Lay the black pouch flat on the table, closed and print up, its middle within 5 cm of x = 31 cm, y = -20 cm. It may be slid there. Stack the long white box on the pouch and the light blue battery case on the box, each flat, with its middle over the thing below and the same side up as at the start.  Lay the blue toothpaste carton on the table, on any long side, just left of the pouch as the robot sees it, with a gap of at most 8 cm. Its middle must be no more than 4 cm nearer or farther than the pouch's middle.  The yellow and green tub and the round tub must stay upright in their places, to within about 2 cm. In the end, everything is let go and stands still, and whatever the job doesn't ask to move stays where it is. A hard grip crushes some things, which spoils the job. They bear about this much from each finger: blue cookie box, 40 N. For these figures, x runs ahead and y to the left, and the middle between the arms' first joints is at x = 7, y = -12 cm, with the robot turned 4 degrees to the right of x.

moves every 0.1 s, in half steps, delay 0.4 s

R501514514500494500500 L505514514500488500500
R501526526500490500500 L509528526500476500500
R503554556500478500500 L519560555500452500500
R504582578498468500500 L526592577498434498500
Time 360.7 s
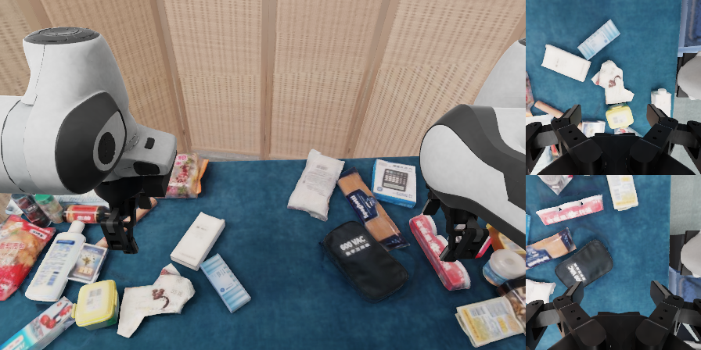C547 R573623331501600498497498400085e568539214 L446624334499600497499497400085e444539218

R507612602496458500500 L535626602496416498500
R508630617494452500500 L536646616492406496500
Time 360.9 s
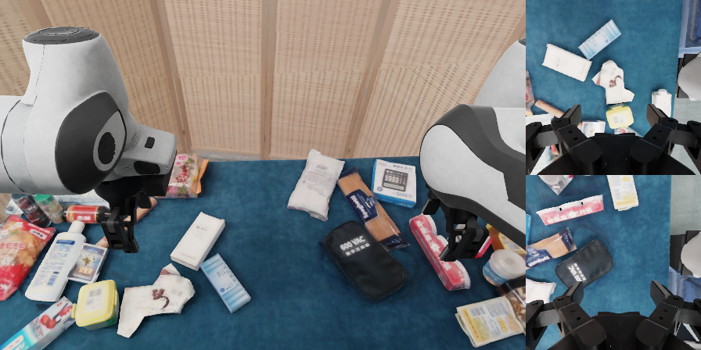C547 R573624332501600500498500400085e568539215 L446624336499600499504499400085e444539218

R509638627492450500500 L538654624492400494500
R511636633492448498500 L541652630492398494500
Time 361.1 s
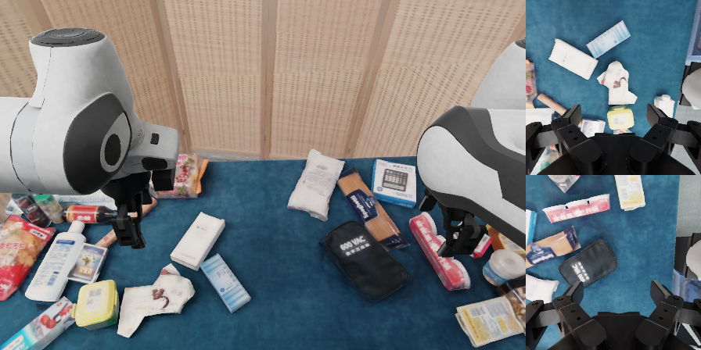C547 R573626337501600502504502400085e568537219 L448627340498600502519502402085e445537223

R513636637494448498500 L539654628492404494500
R513636637494450498500 L538660622494410494500
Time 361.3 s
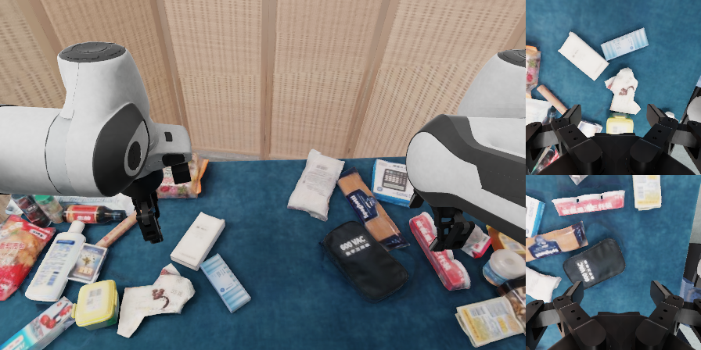C547 R573635344500600503516503401085e569534229 L451636347498600503541504409085e447534233

R510636615496458498500 L525664595494434496500
R505638594496466500500 L516666573494452498500
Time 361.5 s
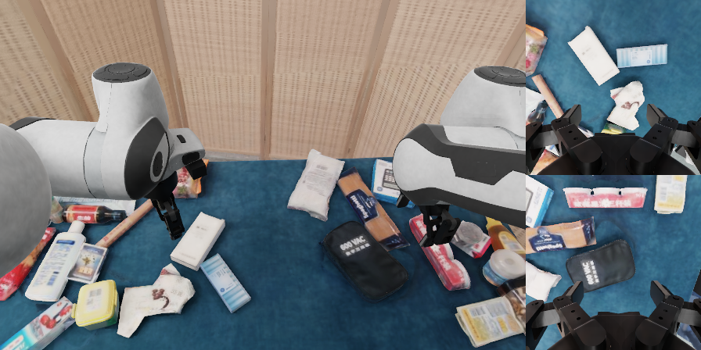C547 R574644352499600502528502404085e570531243 L453646356498600503564504423085e449531247

R501626562496478500500 L508650544494472498500
R498612540496486502500 L503632528496486498500
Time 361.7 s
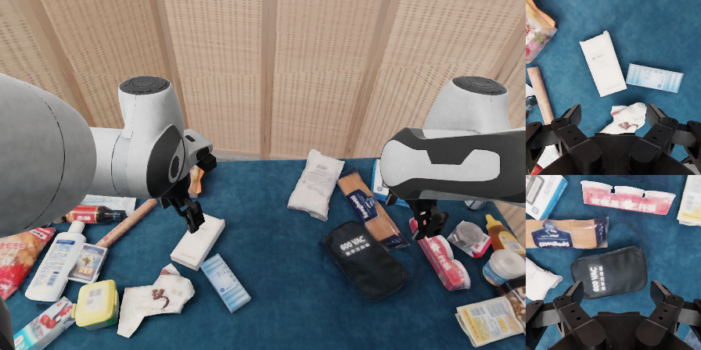C547 R575653362500600502540502408085e571531258 L457656364499600502581502441085e448531263

R497584524498492502500 L495598518496494500500
R495560516 L493572514
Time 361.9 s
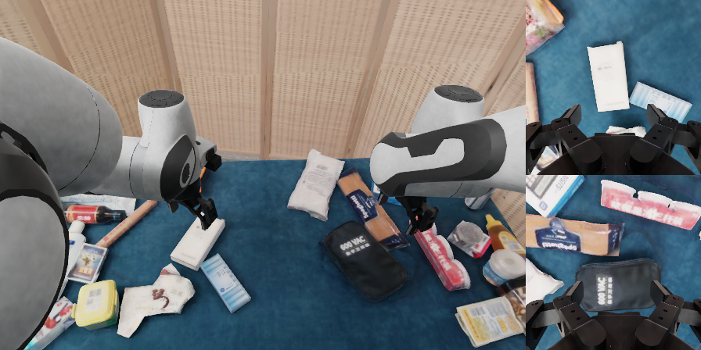C547 R575663369501600501549501413085e570533271 L458668370499600502589501454085e447534276

R495534512 L493544512
R493518510 L495526512
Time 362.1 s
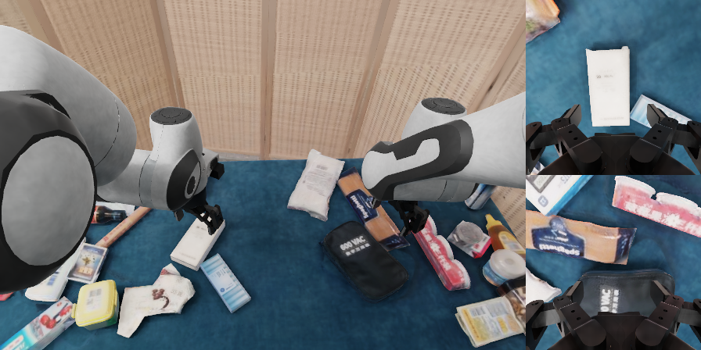C547 R576672372501600500552500415085e570536280 L460678371500600501591500458085e445537286

R494510508 L497516510
R494508508 L498514508
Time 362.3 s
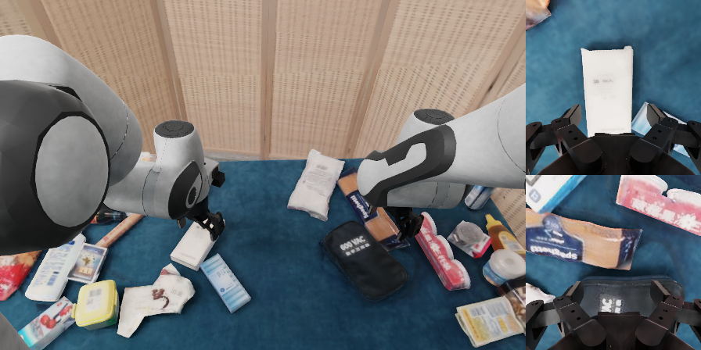C547 R576678373501600500553499415085e570539286 L459685372500600500591499459085e444540292

R496508506 L498514508
R498508504 L500514506
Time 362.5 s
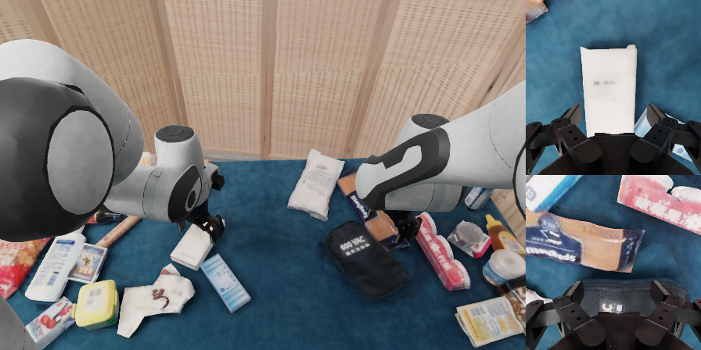C547 R576679373501600500553499415085e570539286 L459686372501600499591499459085e444541293

R498508502 L502514504
R498506502 L502510502
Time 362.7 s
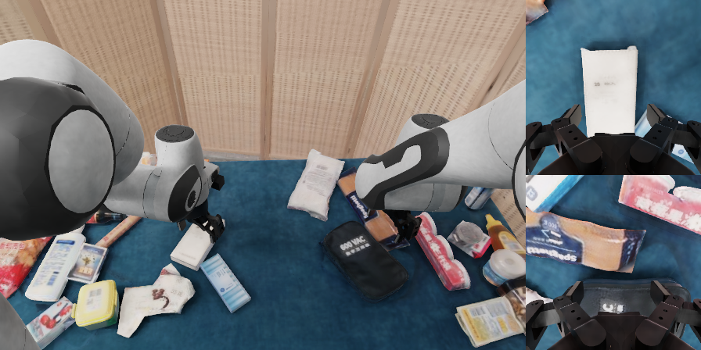C547 R576679373500600500553500415085e570539287 L459686372500600500591500459085e444541293

L502506502
hold
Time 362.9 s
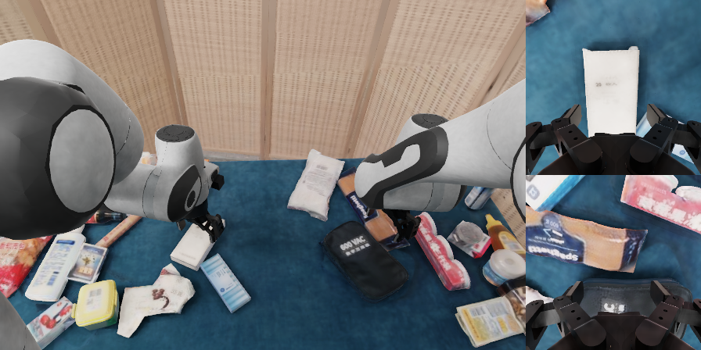C547 R575679374500600500554500416085e570539287 L458686373500600500591500459085e444541294

hold
L498496500
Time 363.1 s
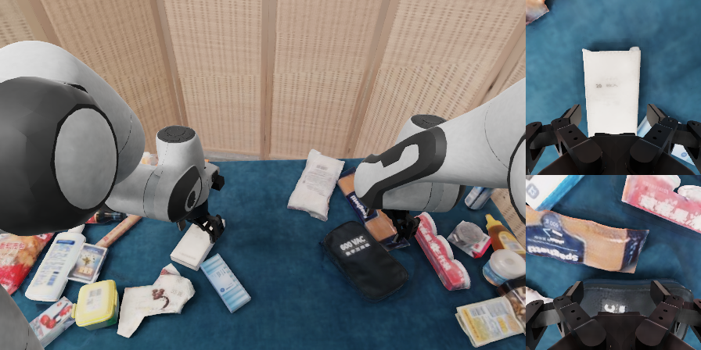C547 R575680374500600500554500416085e570540288 L459687373500600499591500459085e444542295

L498496498
L498496498
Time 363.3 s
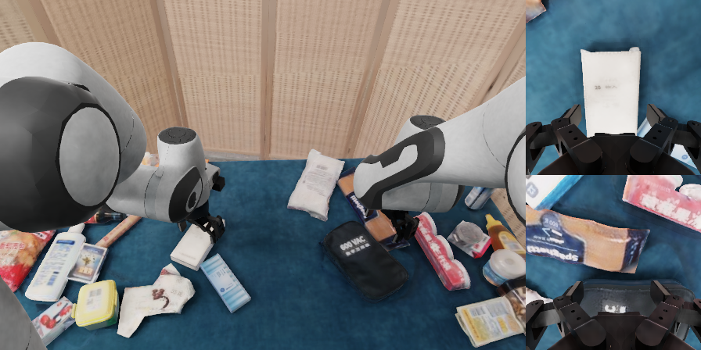C547 R575680374500600500554500416085e569540288 L459688373500600499591500459085e444542295

L498496498
L500496498
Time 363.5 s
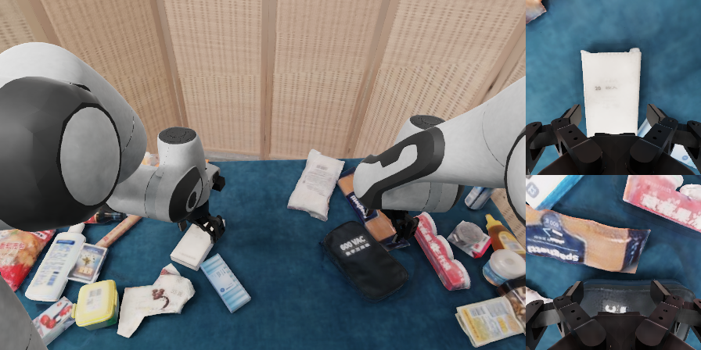C547 R575680374500600500554500416085e569540288 L459688373500600499591500459085e444542296

L500496498
L500496498
R502516498 L500496498
R504534498 L500496498
R504558500 L500496498
R504578498 L500496498
R496572494 L500496498
R491560489 L500496498
R475534485500496500500 L500496498
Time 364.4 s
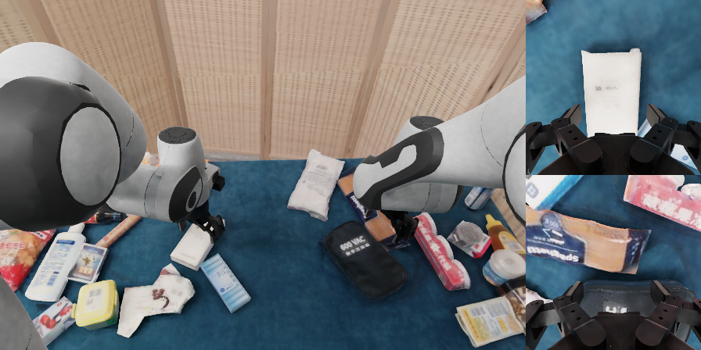C547 R575682374500600500554500416085e569541290 L459688373500600499591500459085e444542296

R461514478500492500500 L500496498
R446502469500486500500 L498502500
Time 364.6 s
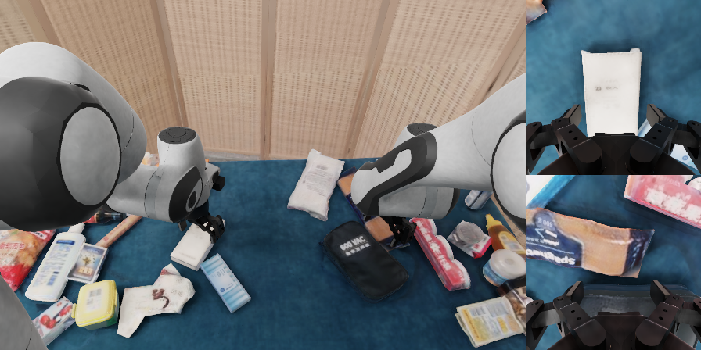C547 R575688374500600500554500416085e569543293 L459688373500600499591500459085e444542296

R436500457500482500500 L496510502
R433496448500478498500 L496516502
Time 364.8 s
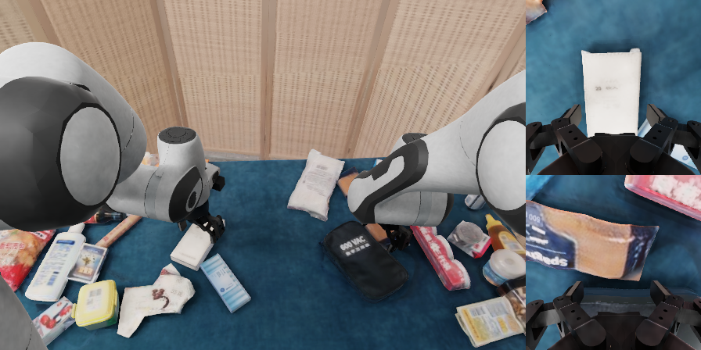C547 R574692373500600500554500416085e569544296 L459688374500600499591500459085e444542295

R433492440502476498500 L496522502
R439488437502474498500 L496528500
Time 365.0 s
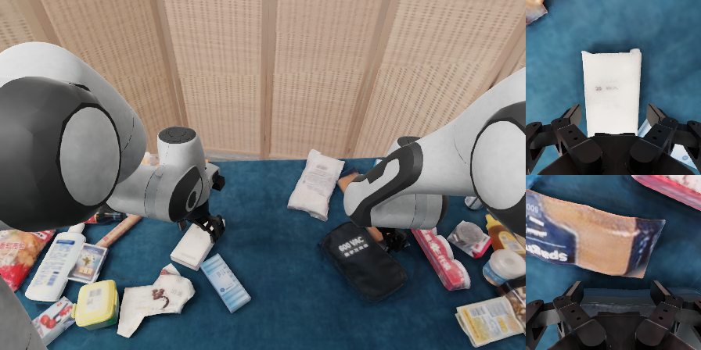C547 R571693373500600500556500417085e568545296 L459688374500600499591500459085e444542295

R443484433502474498500 L498534500
R448484429500474498500 L500536500
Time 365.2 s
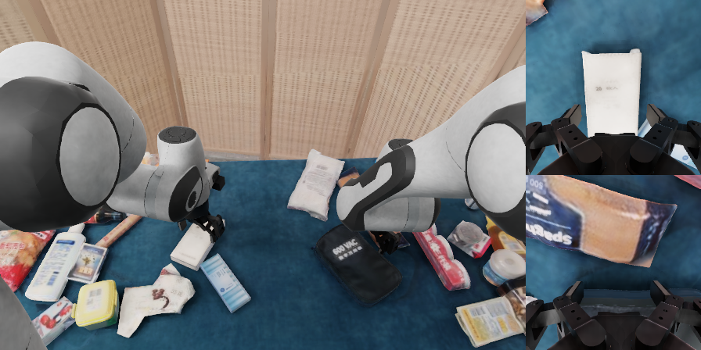C547 R565694371499600499560500420085e566545296 L459688374500600499591500459085e444542295

R450484429502474496500 L502540498
R450484427502472496500 L502538498
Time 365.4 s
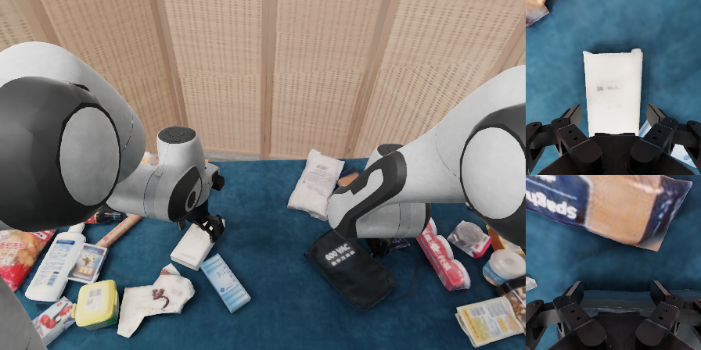C547 R559694368499600500564500423085e565544295 L458688374499600500591501459085e444542295

R450484423502474496500 L502534500
R448484419502474498500 L502530500
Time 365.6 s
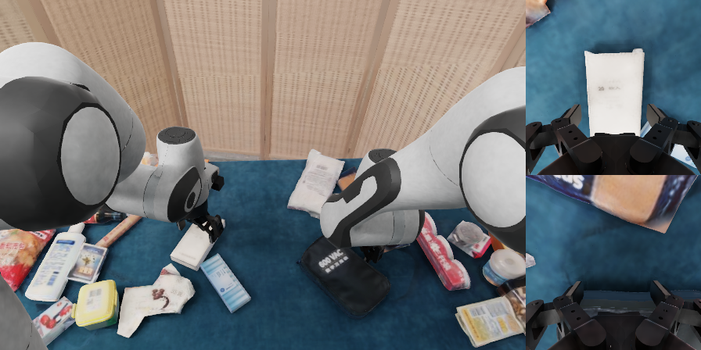C547 R554694364498600499569501427085e564543293 L458688374499600500591501459085e444542296

R450484415502476498500 L500526502
R452484413502476498500 L500524502
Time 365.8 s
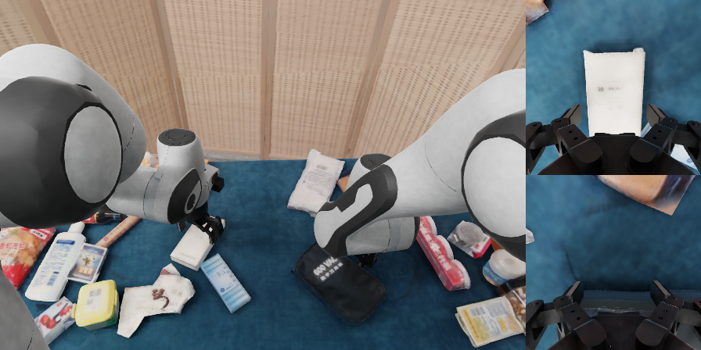C547 R550694360499600499573500432085e563542292 L458690374499600500591501459085e444543297

R457484412502476496500 L500524502
R461484412502478496500 L502524502
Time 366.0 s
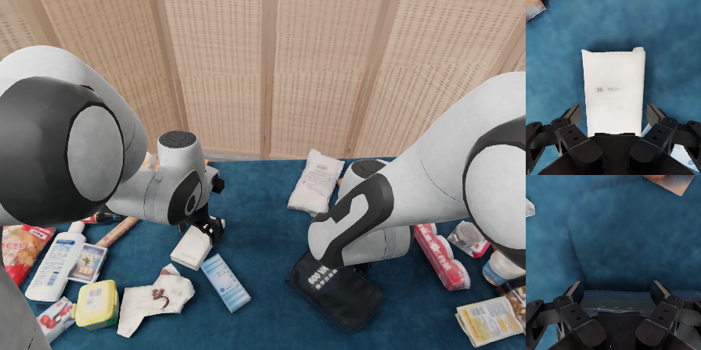C547 R545694355499600499577500436085e561541290 L458690374499600500591501459085e444543297

R462484414502480496500 L502520502
R474484427502486498500 L502512502500500498493
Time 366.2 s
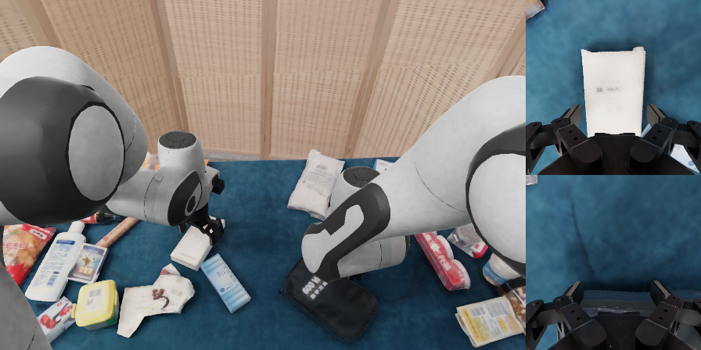C547 R540694350498600499581501441085e560540287 L458690374499600500591501459085e444543297

R483484439504490498500 L502502504500500498493
R494486458504496498500 L500490506500500500484
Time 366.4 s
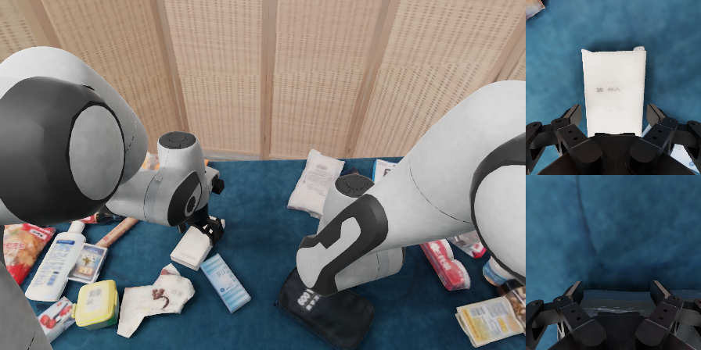C547 R536694345499600499584500446085e559539285 L458691373499600500591501459085e444544298

R502486470 L500484506500500500490
R514468495 L496480508500500500480
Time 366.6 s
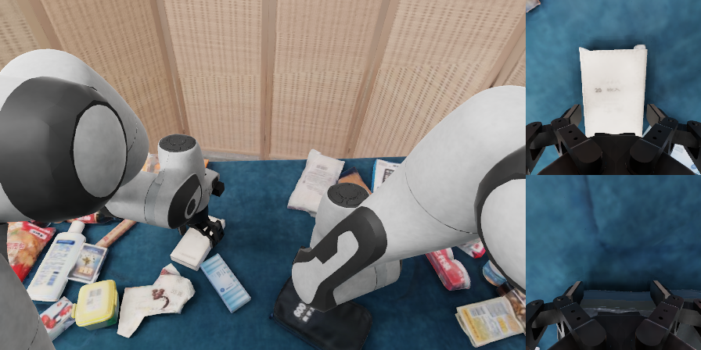C547 R533694340499600498587500450085e558538283 L458693373500600499591500459085e444544299

R523448513 L492478508500500500489
R537398520502498496500 L485474509500500500490
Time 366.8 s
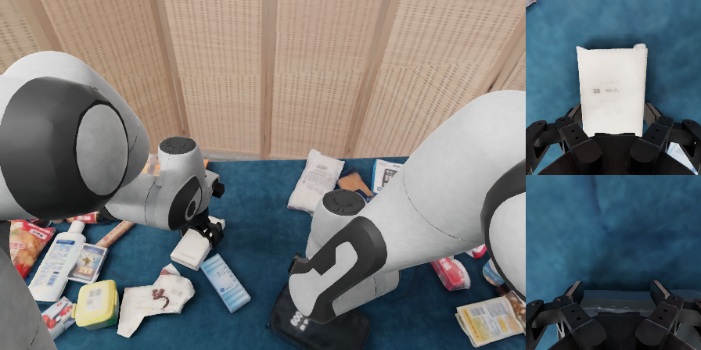C547 R531694337499600499588501452085e558538282 L458694373500600499591500459078e444545299

R547354522500494496500 L479470511500500500492
R587338523500482498500 L480456509500500500492
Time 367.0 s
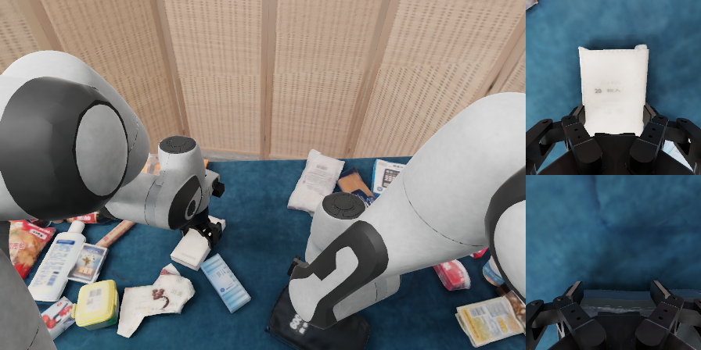C547 R531694337499600499588501452085e558537281 L458693373500600500591500459068e444544299

R621338516502470498500 L482442505498500500492
R664374507502460500494 L484416501
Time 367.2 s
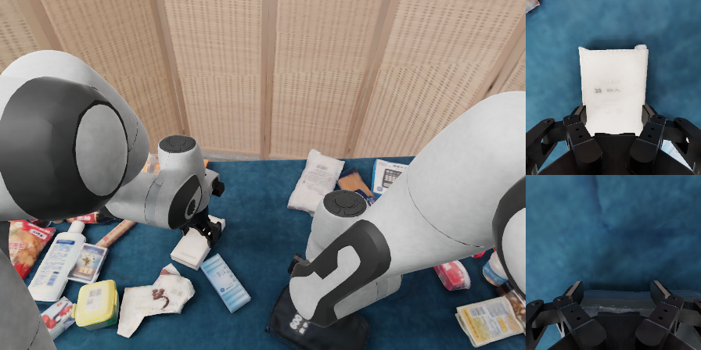C547 R532690338499600500588501452085e559536277 L458693374500600500591500460066e444544299

R688410500502454500494 L486394499
R685442492500454498492 L490384495
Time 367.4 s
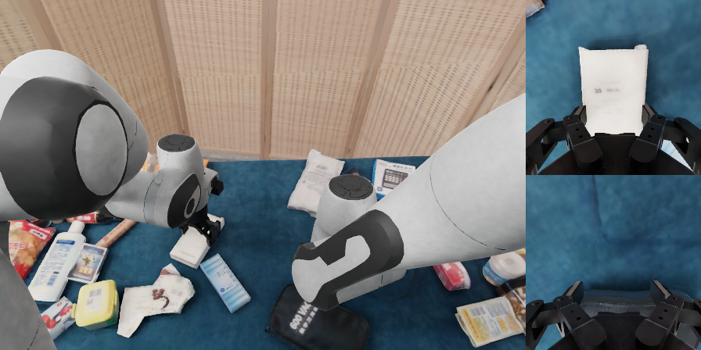C547 R536680342500600499589500455085e563533268 L457692375500600501592501460066e444544299

R673462485498456496500 L492386492
R631474483498464494500 L495404488498504496490
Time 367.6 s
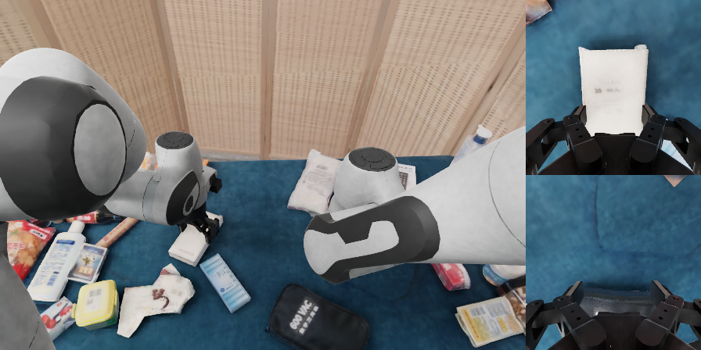C547 R546668345499600500593501464085e567531258 L456690376499600500592501461066e444543298

R599478485498470494500 L497424486498504496490
R557482487498480496500 L499448484498504496490
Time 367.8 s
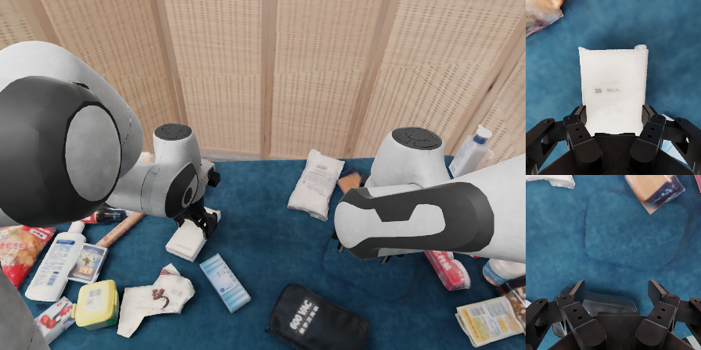C547 R564662347498600501598502478078e571531251 L455682377498600500592502461066e444541293

R529486487496488496500 L501466482496504494490
R515488487496494496500 L501474480496504494490
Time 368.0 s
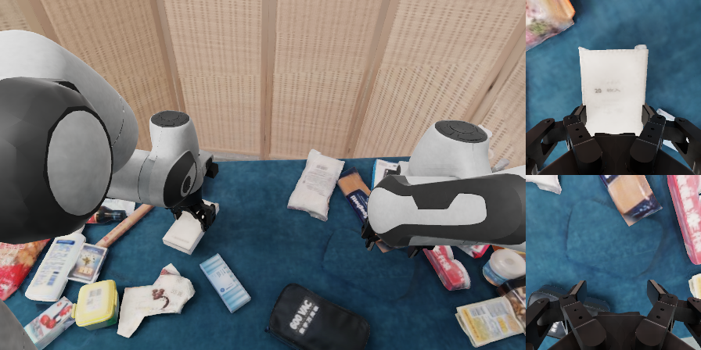C547 R573661346498600501599502486077e572531249 L454678378498600501592502461066e444539290

R511490487496496494500 L501476480496504494490
R511490487496496494500 L501476482496504496490
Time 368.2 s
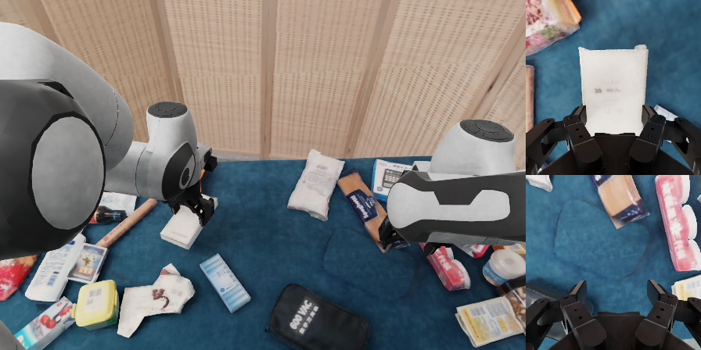C547 R578660346498600501600502491077e573531249 L454674378497600501592503461066e444538288

R511490487496496496500 L501476482496504496490
R509490488 L501476484
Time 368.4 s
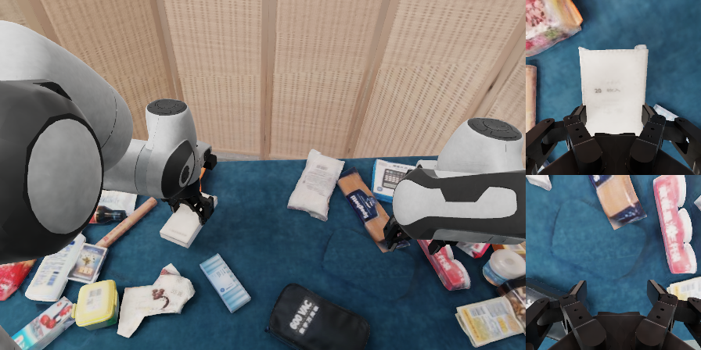C547 R579660346498600501600502492077e573531248 L454674378498600501592502461066e445538287

R506492492 L499480488
R504494494 L499488490
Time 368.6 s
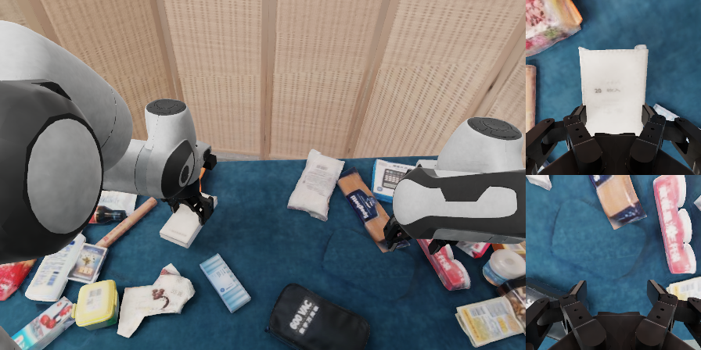C547 R579660346498600501600502493077e573531248 L454674377498600501592502461066e444538287

R502498496 L498496492
R502502496 L500504494
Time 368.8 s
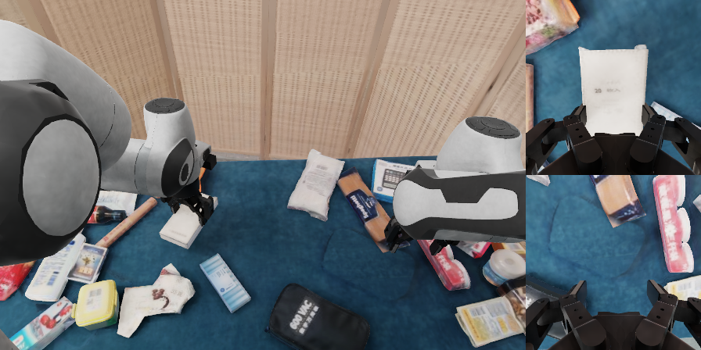C547 R579659345499600499600501495077e573531248 L454673377499600499592500460066e444537286

R500504496 L502506498
R500506496 L502506502
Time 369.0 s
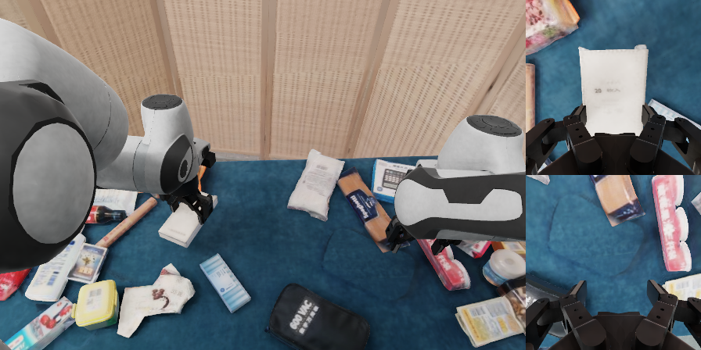C547 R580658345500600500600500495077e574531247 L454671376500600500591500459066e444536284

R498506498 L502504506
R498504498 L502502506
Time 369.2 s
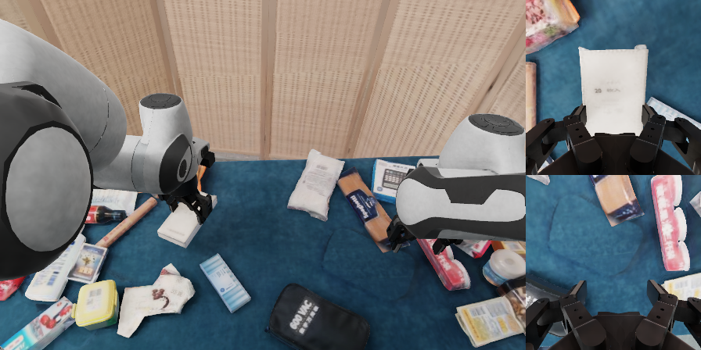C547 R580658345500600500600500495077e574531246 L454670375500600500591500459066e445536283

R500504498 L502502506
L502502506
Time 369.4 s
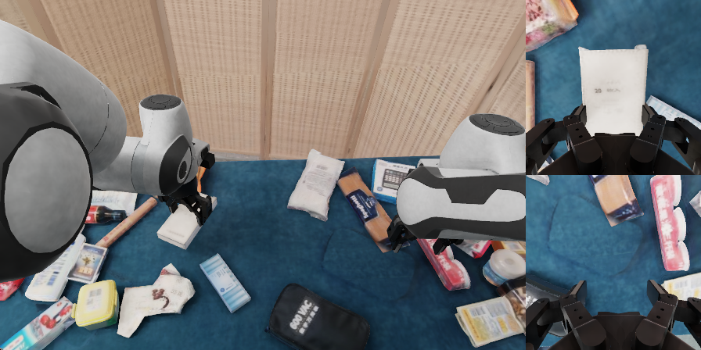C547 R580658345499600500600500495077e574531246 L454671375500600499591500459066e445536283

L502502506
L502502506
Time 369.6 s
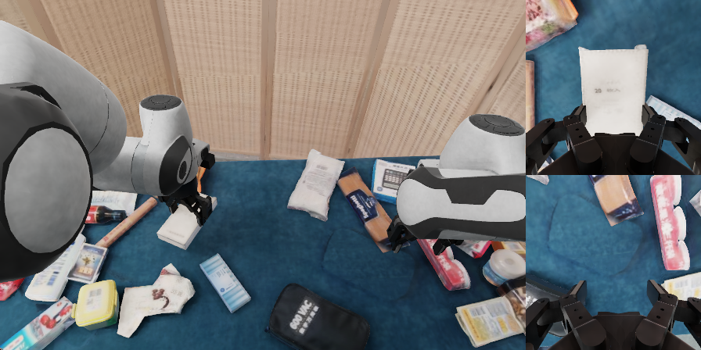C547 R580658345499600499600501494077e574531246 L454671375500600499591500459066e445536283

L502502506
L502502506
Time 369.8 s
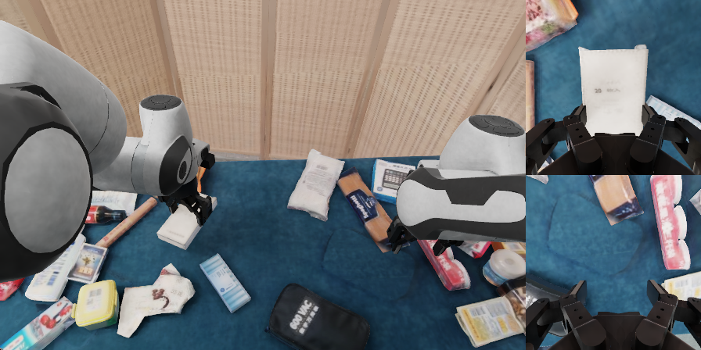C547 R580658344499600499600500494077e574531246 L454671375500600499591500459066e445536283

L502502506
L502504504
L502504504
L502504504
L502504504
L502504504
L502504504
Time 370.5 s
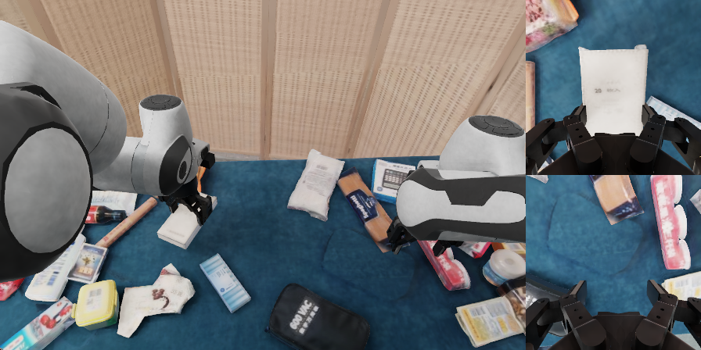C547 R580658344499600499600500494077e574531246 L454671375500600500591500459066e445536283

L517504491500508500490
L529502480500518500490
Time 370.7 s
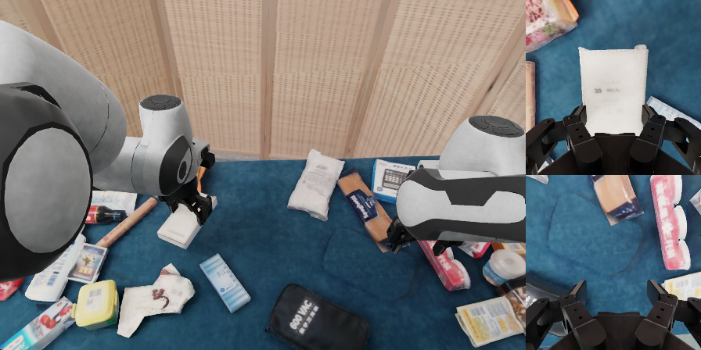C547 R580658344500600500600500494077e574531246 L454671375500600500591500459066e445536283

L560502455500538500490
L584502432500554500490
L605500405500568500490
L616494386502578500490
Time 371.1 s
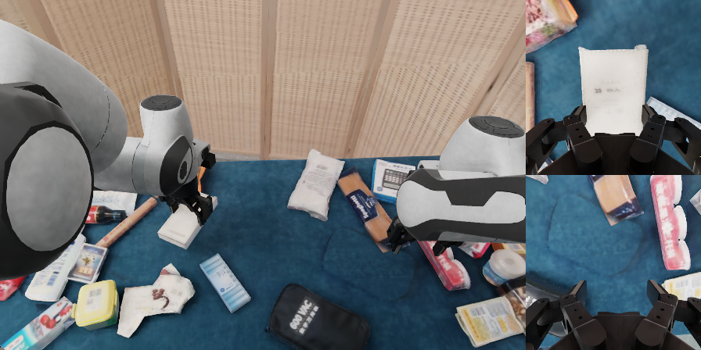C547 R580658344500600500600500494077e574531246 L456671375500600500590500457066e445536283

L617486376504582502490
L613480372506584502490
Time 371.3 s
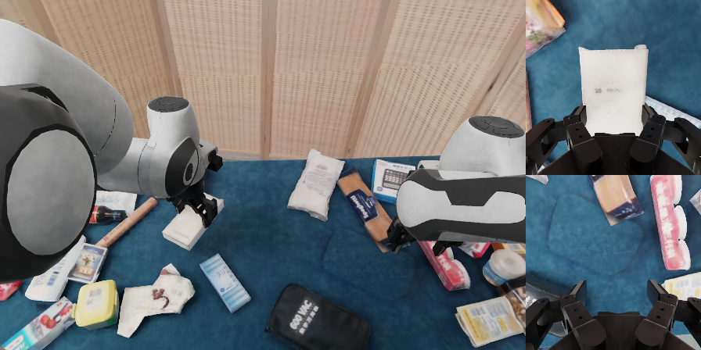C547 R580658344500600500600500494077e574531246 L462672373500600499584499446066e446536283

L607478371506586504490
L603480375506586504490
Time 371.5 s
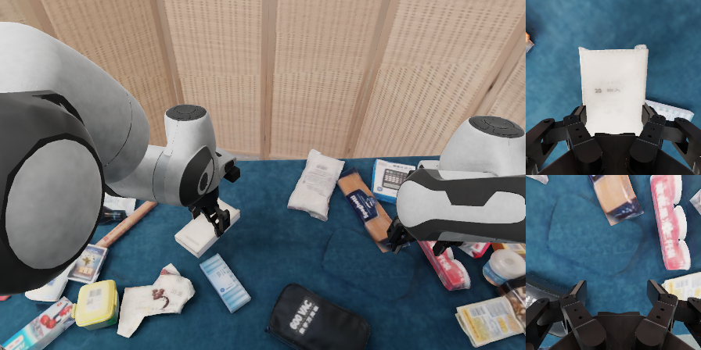C547 R580658344500600500600500494077e574531246 L475674365502600498568497427066e449535281

L602484379506586504490
L602486381506586502490
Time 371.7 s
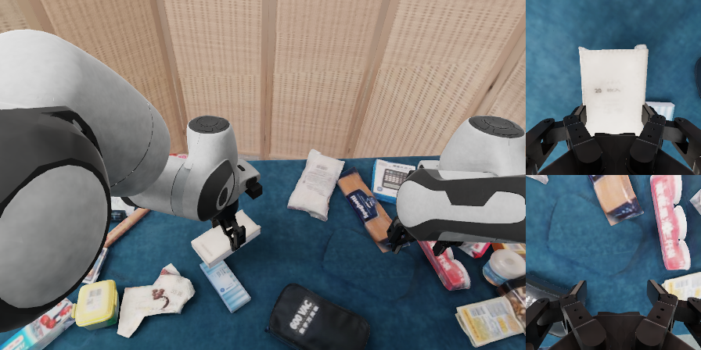C547 R580658344500600500600500494077e574531246 L483674359502600498555497417066e451535278

L600488385506584502490
L598490387506584502490
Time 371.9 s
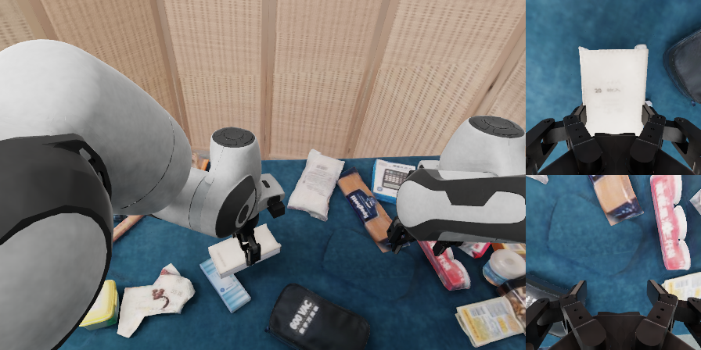C547 R580658344500600500600500494077e574531246 L494674350502600497535497406066e454534274

L587490398506578502490
L577490408506572502490
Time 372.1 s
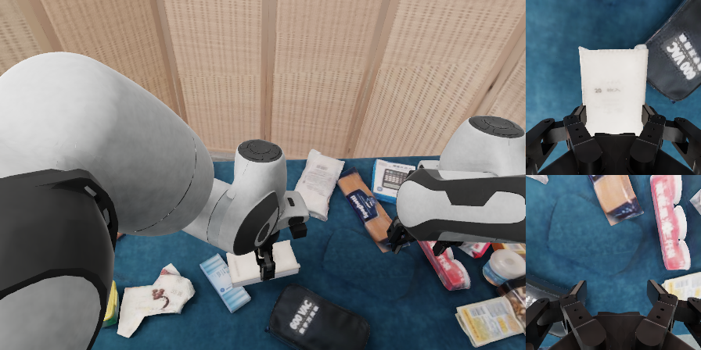C547 R580658344500600500600500494077e574531246 L504673342501600497513497401066e456533271

L556500429506558502490
L543508448506548502490
